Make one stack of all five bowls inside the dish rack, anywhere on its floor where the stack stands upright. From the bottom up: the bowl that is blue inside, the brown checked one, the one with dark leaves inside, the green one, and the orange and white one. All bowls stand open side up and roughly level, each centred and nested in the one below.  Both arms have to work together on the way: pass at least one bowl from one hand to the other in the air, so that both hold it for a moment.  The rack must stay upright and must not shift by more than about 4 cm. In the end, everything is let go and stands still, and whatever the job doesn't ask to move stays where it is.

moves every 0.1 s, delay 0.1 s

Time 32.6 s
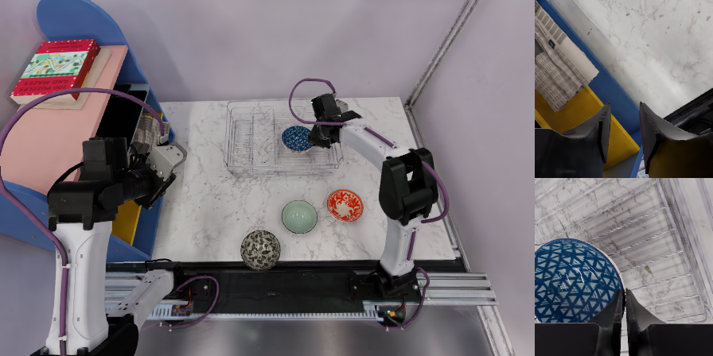C560 R536695399501580559588528462004 L427646331518578560571532438029

R498514507506501497498
R496509506505500498498
R495506504503499498498
R495506502
R495506501
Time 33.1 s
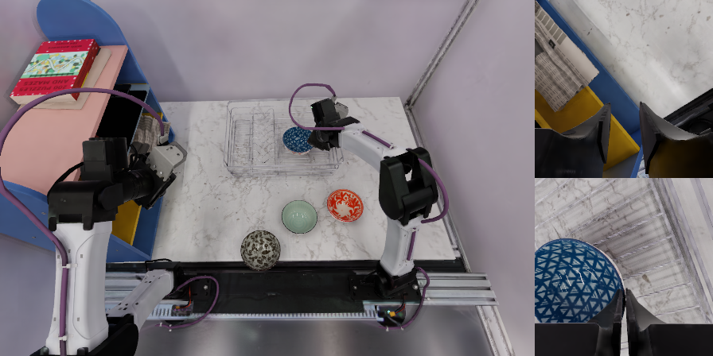C560 R536696400502578562588528462004 L427646331518578560571532438029

R495506501
R496507501501499498514
R498507501500500499509
R501507500499500499507
R504511496497500498500
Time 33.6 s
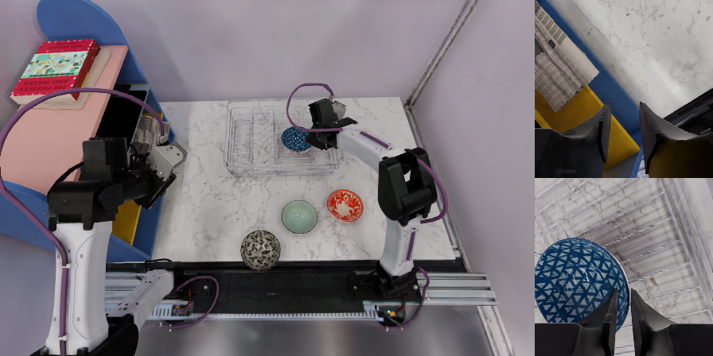C560 R534695402501576566588530464013 L427646331518578560571532438029

R503511495496500498500
R503510495496500498500
R503507495497500499500
R503504496498500499505
R502501496498500499505
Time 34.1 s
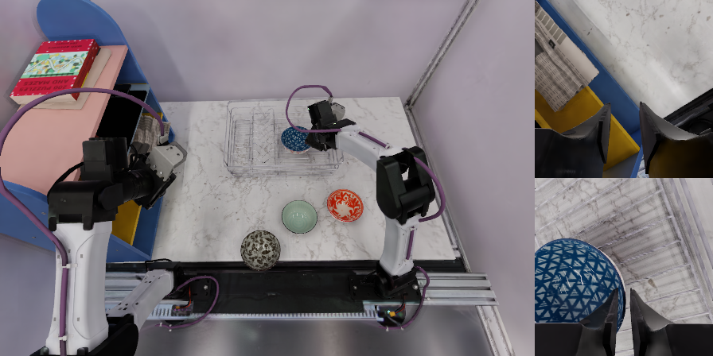C560 R534697401502577564588529463013 L427646331518578560571532438029

R502500497499500499516
R502499498499500500513
R501487494500500500511
R501477489
R500453484
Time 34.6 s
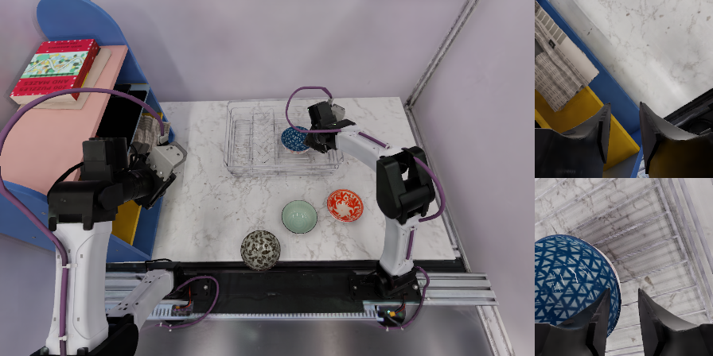C560 R535699399503579562589526462030 L427646331518578560571532438029

R499427481
R492412468504498502500
R486406458506496504500
R480435434504493504500
R477465417501492504500
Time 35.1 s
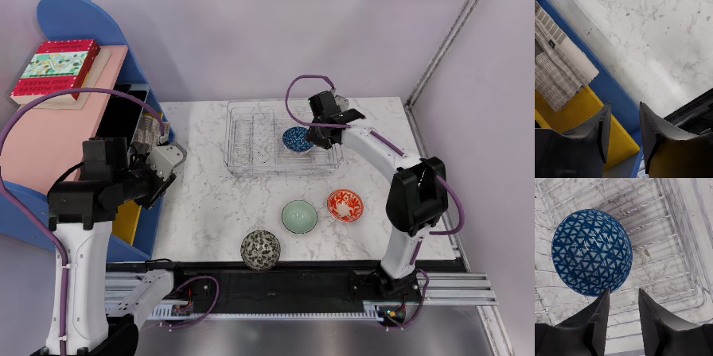C560 R532676388499578563591527468030 L427646331518578560571532438029

R476492408499491503500
R476505406498491503500
R475504412500492504500
R475501415502492505500
R475499416502493506500
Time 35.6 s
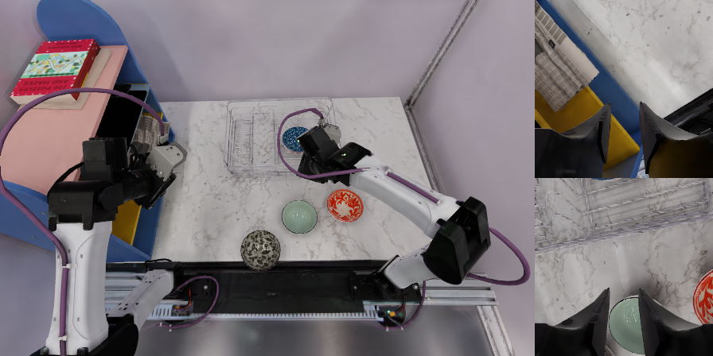C560 R521678351488580559595526485030 L427646331518578560571532438029

R476500416502494506500
R477503416501495505500
R479506417500496504500
R482510422500497504500
R485513427500499504500
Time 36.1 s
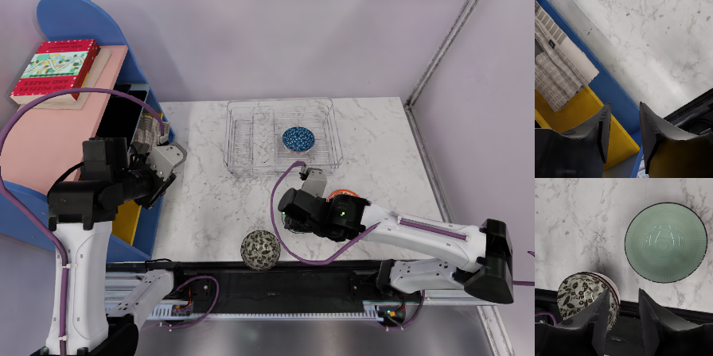C560 R508680315473579556595530504030 L427646331518578560571532438029

R491519447500502504500
R495523465501504504500
R500524488501507502500
R499522498501507502500
R495511502501505504500
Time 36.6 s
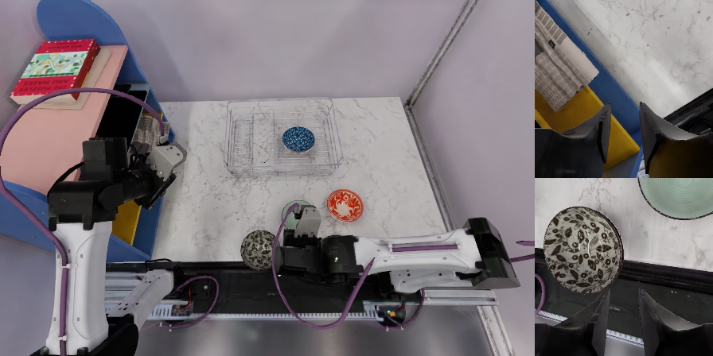C560 R507689299473579555596529506030 L427646331518578560571532438029

R494503503502504505500
R494499502502503504500
R495498502502503503500
R496499502501502503500
R497499502501502502500
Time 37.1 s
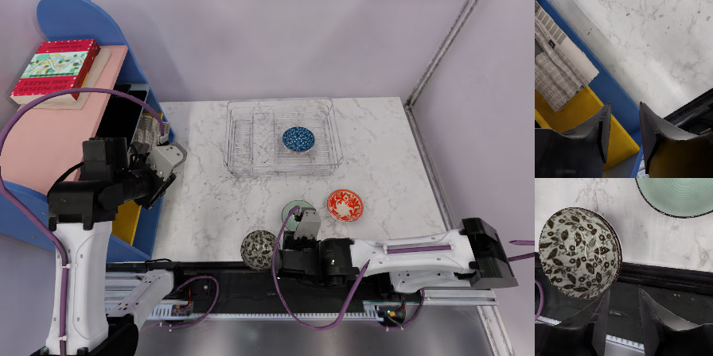C560 R506690299471578556595532504030 L427646331518578560571532438029

R497499502
hold
hold
hold
hold
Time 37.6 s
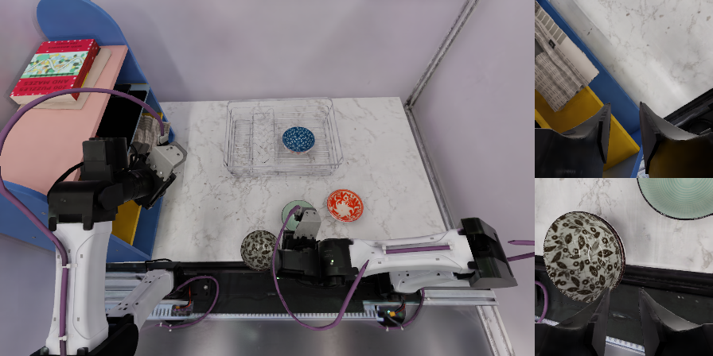C560 R506690300471577557594533503030 L427646331518578560571532438029

hold
R494503498
R488506498
R486513503
R485517509
R487519515500500503500
R491524519
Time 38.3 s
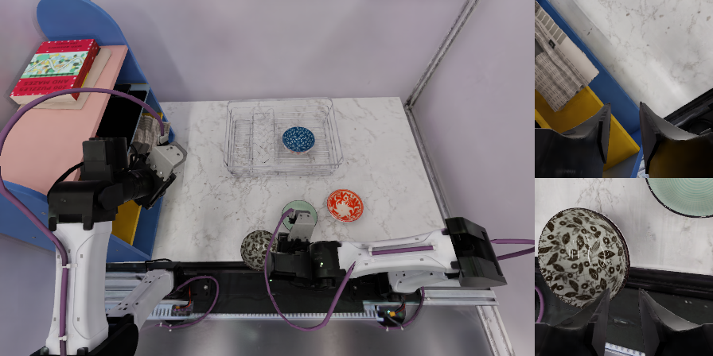C560 R502695300472577557595532503030 L427646331518578560571532438029

R493525519
R492522516
R491513509498497502485
R492506503498496503485
R494502498497496502488
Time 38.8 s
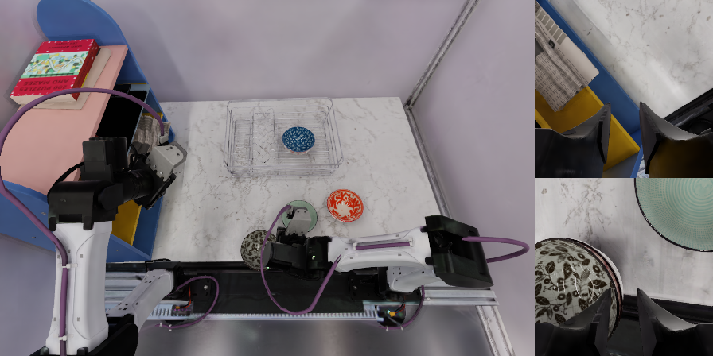C560 R501703307474576559595532502016 L427646331518578560571532438029

R496501497497497501500
R498502497497497500500
R499502497497497500500
R499502497497498500500
R500501498498499500494
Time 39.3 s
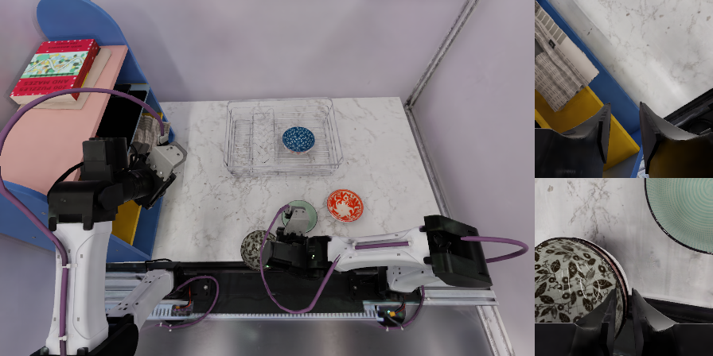C560 R500703307471577557594533503016 L427646331518578560571532438029

R501501499499499500494
R501500500500500500494
hold
R500500499500500500492
R501500500500500500492
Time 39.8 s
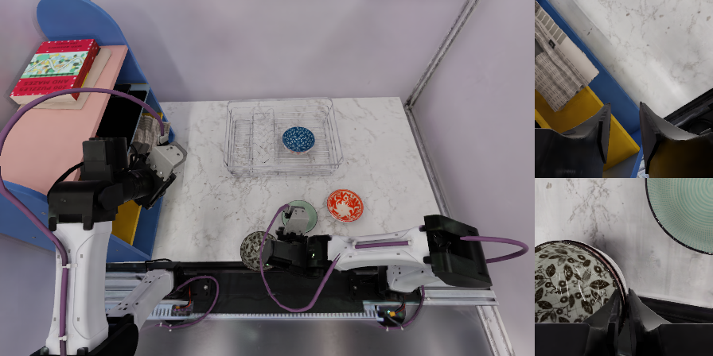C560 R500703307471577557594533503009 L427646331518578560571532438029

R501500500500500500493
hold
R501488499
R500476500
R501451500
R499426501
R494400503501501504493
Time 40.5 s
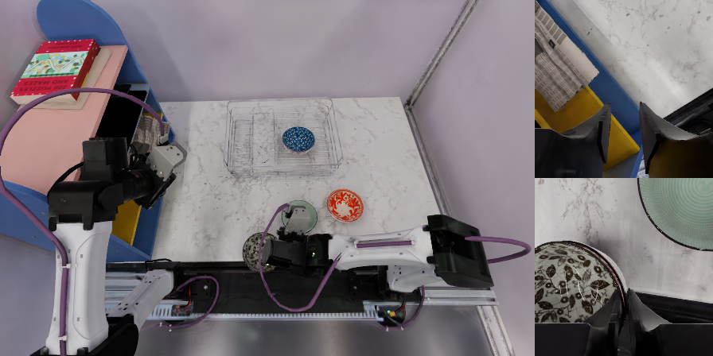C560 R503699305477581554597525504008 L427646331518578560571532438029

R490383505502502508493
R499387522502504508493
R513400537502505505493
R528433561502507502493
R536457576502507500493
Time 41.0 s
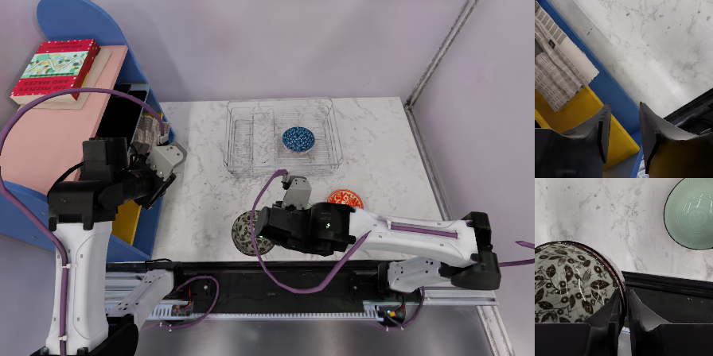C560 R502664315475579556595531500008 L427646331518578560571532438029

R534474583502505501493
R528476585503502504493
R518473587505500507493
R508472592506499509493
R504471596508499510493
